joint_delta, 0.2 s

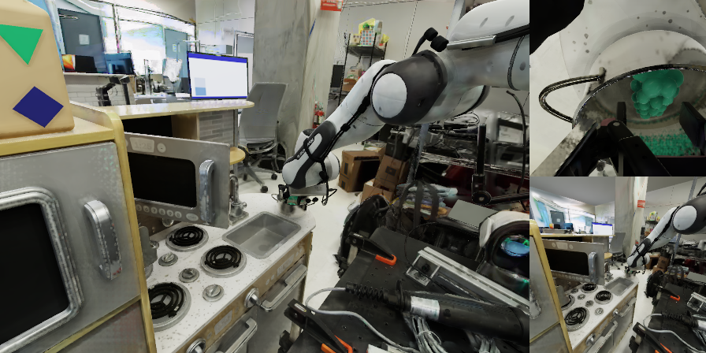R joints -25 81 -6 -60 0 164 15, 713 -386 40, 30 -24 -92, 62 78 0, 50. Camera 202 413 511, 59 -72 -36, -76 -65 5

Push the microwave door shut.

R514384496358496524499499
